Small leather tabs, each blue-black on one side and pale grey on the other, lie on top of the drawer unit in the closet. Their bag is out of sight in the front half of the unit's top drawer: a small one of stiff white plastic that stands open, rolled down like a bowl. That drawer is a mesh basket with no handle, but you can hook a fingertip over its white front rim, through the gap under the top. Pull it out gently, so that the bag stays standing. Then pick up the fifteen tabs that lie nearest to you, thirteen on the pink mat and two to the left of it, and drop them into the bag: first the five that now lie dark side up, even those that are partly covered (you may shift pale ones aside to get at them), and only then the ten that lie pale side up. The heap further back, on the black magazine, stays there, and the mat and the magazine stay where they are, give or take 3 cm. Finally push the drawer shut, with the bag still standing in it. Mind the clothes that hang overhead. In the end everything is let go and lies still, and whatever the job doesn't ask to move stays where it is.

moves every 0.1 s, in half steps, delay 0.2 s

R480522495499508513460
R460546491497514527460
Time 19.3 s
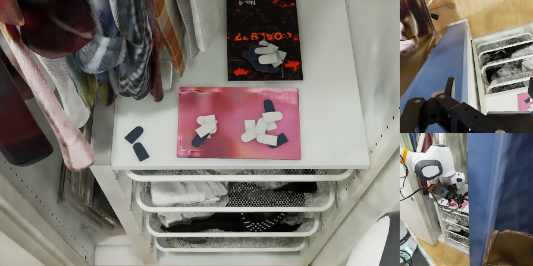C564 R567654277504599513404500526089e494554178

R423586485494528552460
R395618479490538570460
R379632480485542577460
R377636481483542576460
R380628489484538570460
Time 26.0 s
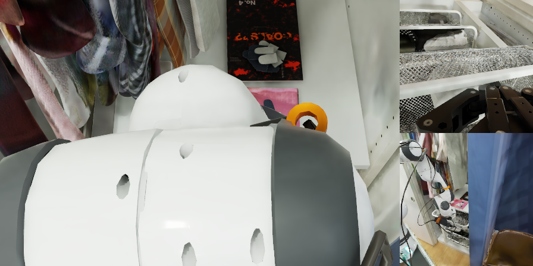C564 R507740313462586534408465486000e496575271

R503490425470502498500
R505488445479502497500
R505488460484502497500
R504488471489502495500
R504488476491502496500
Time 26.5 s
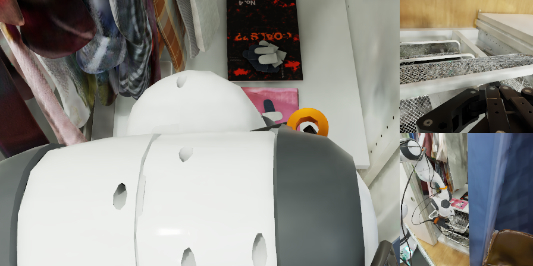C564 R507740302461590520408462491000e496574269

R504488476491502496500
R504486476491502496500
R505488480493502497500
R502488486
R501492494
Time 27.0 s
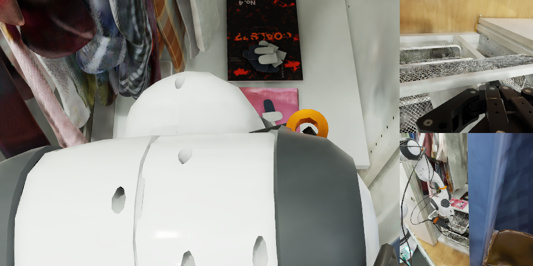C564 R507740299462591517407463493000e496573269

R501496498
hold
hold
hold
R501504503
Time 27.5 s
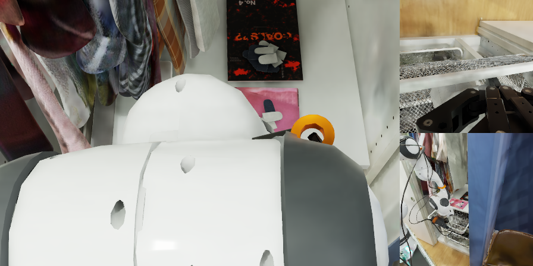C564 R507739298463592516407464494000e496571267

R501504503
R501504503
R501504503
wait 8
R504482502
R504462502
R502424510505496498500
R501386518511496496500
R479370541516492494532
R454364558520490494532
R432382572520486494530
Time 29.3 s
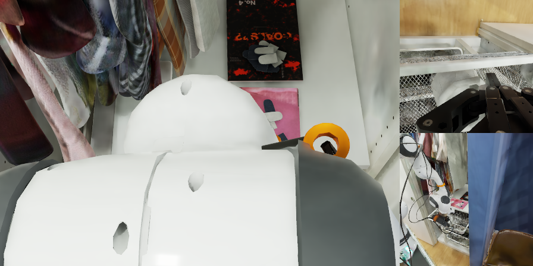C564 R508733300464592515407465491001e497567263

R421402576518482490521
R418422579516478490512
R416436587515476487500
R419446597516476485500
R421454602516476483500
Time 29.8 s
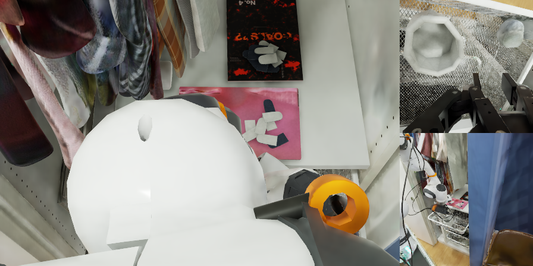C564 R496716315466592521407471476032e496558249

R420466604515478481500
R422478605516478479500
R425504607514482478500
R427526607513484475500
R443538591512488475500
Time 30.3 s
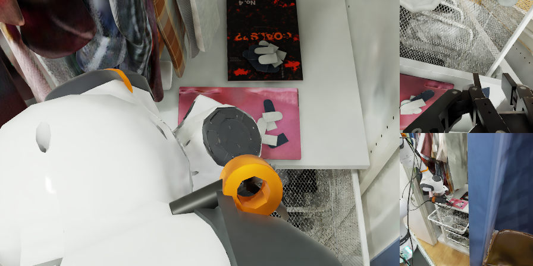C564 R481708333471592525411483458032e490559249

R458542573511490472500e443554553
R476532548507494479500e464538536
R489518530506498487500
R498504519504500495500
R504496515
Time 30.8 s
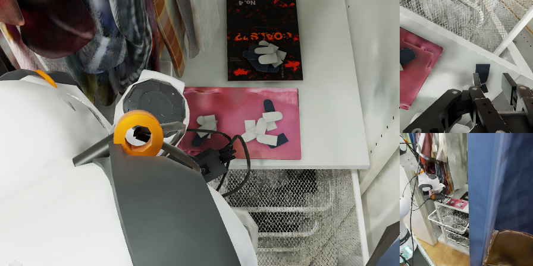C564 R471713345482594528413498450032e481566256

R504492511
R502494510
R500494504
R499496502
hold
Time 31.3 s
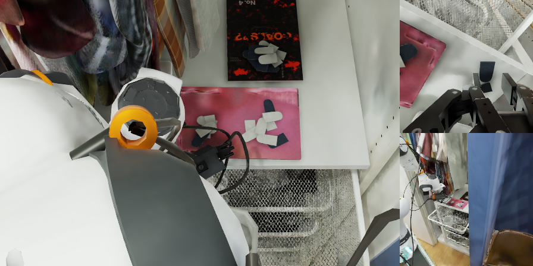C564 R471713347483594530413500450032e480567258

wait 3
R498508505
R494516513
R496524514
R498530510
R501530507
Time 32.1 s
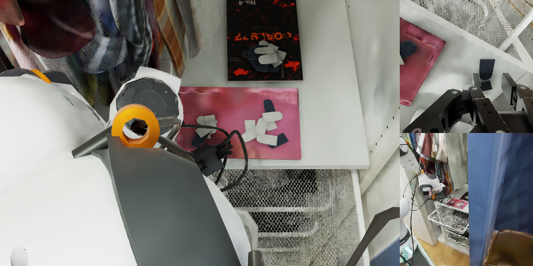C564 R470713348483594530413500450032e480567258

R502526505
R502520505
R499518506
R500516504
R500516504
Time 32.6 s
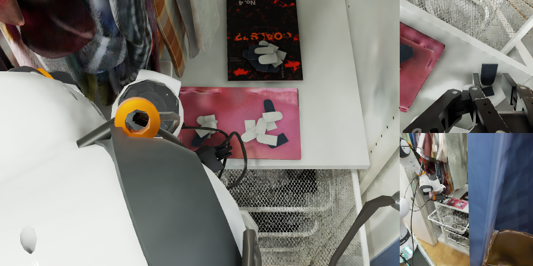C564 R471717349483594530413500450032e480570261

R500514504
R500514504
R500514504
R501516503
R501516503
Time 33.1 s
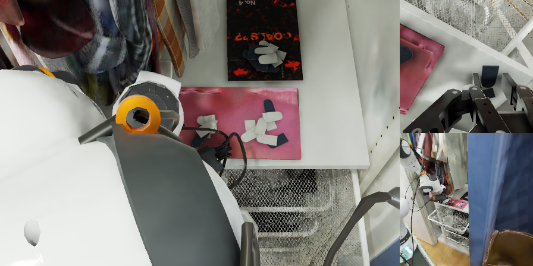C564 R470718349483594530413500450032e480570262

R501516503
R502516501
R500516500
R500516500
R500516500
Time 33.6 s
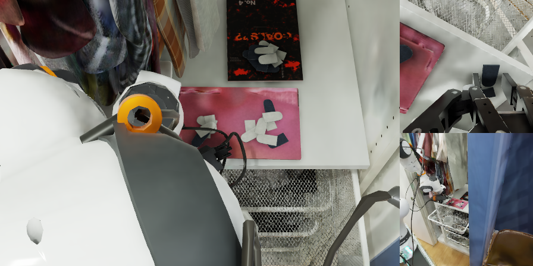C564 R470718349483594530413500450032e480571262

R501516498
R501516498
R502516496
R502516496
R502516496498500499467
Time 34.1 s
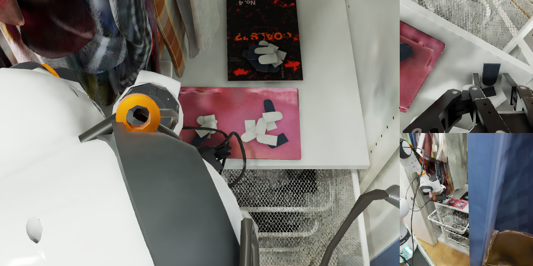C564 R470718350483594531413501450032e480571262

R502516495498500499467
R501516494496500498470
R501518492496500498480
R501518492496500498484
R501518492496500498484
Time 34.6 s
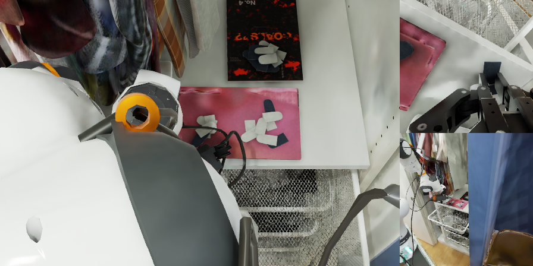C564 R470717350483593532413501451016e480571262

R501518492496500498484
R501518492
R501518492
R501518492
R506484487
R511450485
R550440452490502498490
R583430419483506499490
R608436384476510500490
R620444366470512499490
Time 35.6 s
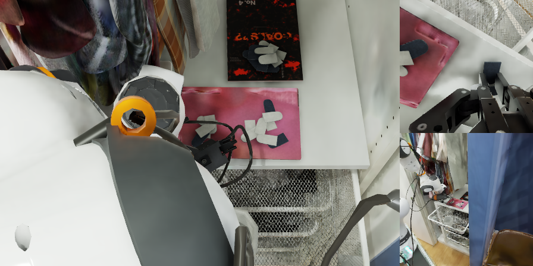C564 R475716350487594531413504450016e480569260

R619464354465514500490
R614482352461516500490
R595522363459518499490
R581556379460518497490
R551600411461516493490e487548562
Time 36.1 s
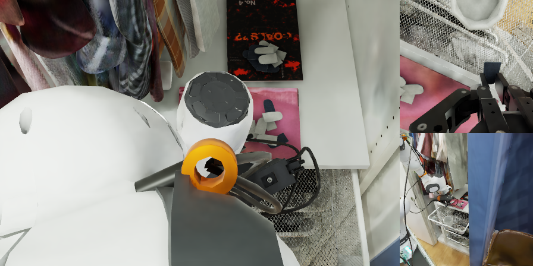C564 R502712332494599514411501455016e486562253

R534634439462516492490e471584597
R518628464465514491490
R510610483469514490490
R501568498479512493490
R496530505488510497490
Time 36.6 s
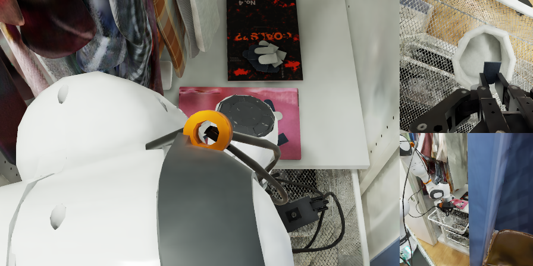C564 R512731317499600493408496462016e484570263

R495502506493508501490
R494486504495508502490
R493480501497508503490
R495478498497506503490
R497480497497506503490
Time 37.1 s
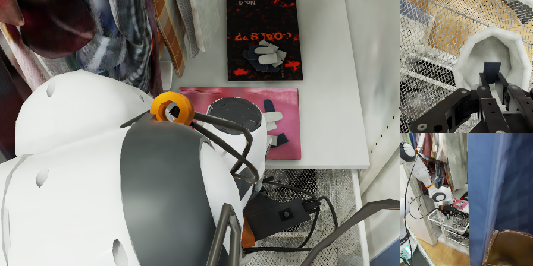C564 R512740318501599487407497464016e480579270

R498480495
R497484497
R497490497
R498496495
R500500491
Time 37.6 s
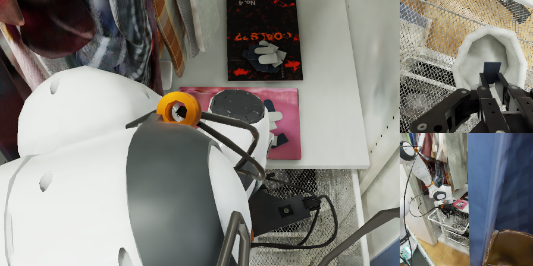C564 R512737318500599485406495467016e481577269

R500502491
R501502494
hold
hold
hold
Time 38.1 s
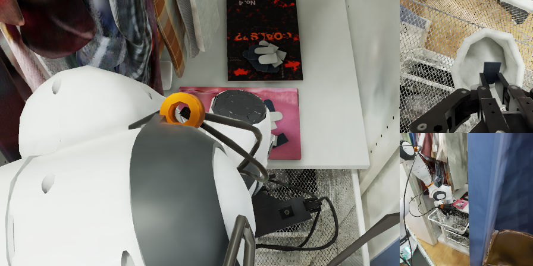C564 R512737317499599485406494467016e481577268

hold
R499500502501498498522
R499500502501498498522
R499474502503494499522
R499448502503488499514
R503398503506470501505
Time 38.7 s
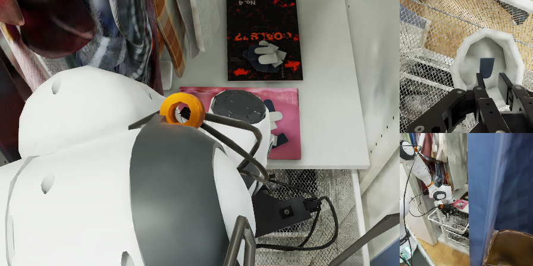C564 R511737317500599485406494466028e481576267

R503358503507454503500
R513346525507438508500
R522348543508426512500
R548392579509416515500e572454462
R570434607509410513500e562494513
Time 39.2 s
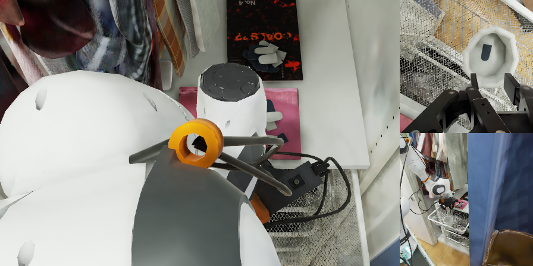C564 R513719322505599490417498444038e484566258

R585478631507410510500
R592510645506412507500
R574536626503422503500
R554556604503430503500
R526556569498452504500
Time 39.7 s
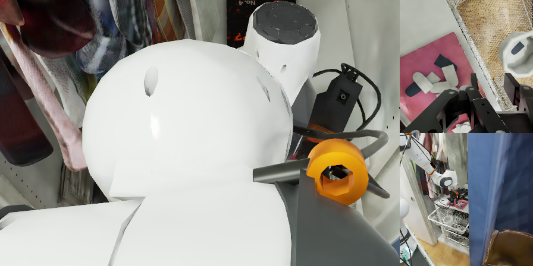C564 R526705341501600500458501409038e495562256

R507546543498472504500
R498532530498486504500
R495522522500492504500
R495518520500494504500
R499516517
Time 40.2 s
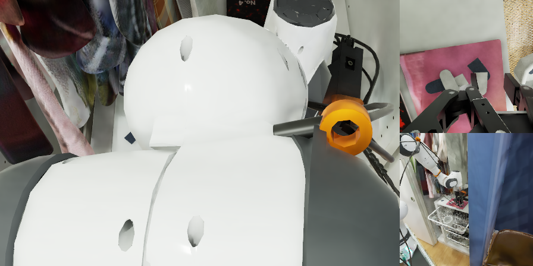C564 R531710349502600501480501402038e498568265

R500516513
R501514507
R500510504
hold
hold
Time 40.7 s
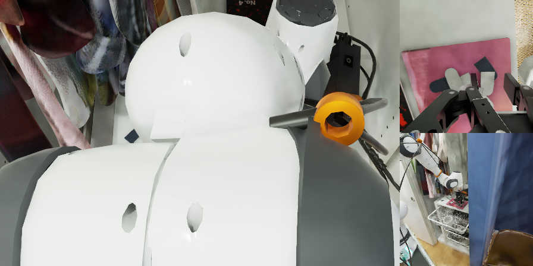C564 R531712351500600501483501402038e498570266

R499496497
R499496497
R500496496
R500496496
R500496496
R497496497
R497496497
R497496497
R497496497
R497496497
R497496497
R498496495
R500498496
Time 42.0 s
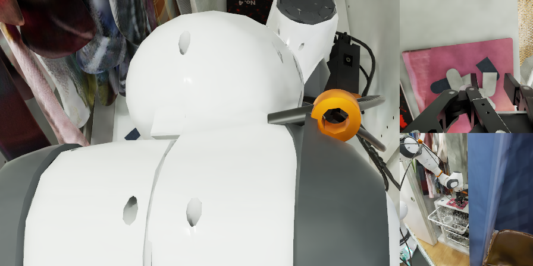C564 R531713352500600501483501401038e498571267

R500500496
R500500496
hold
hold
hold
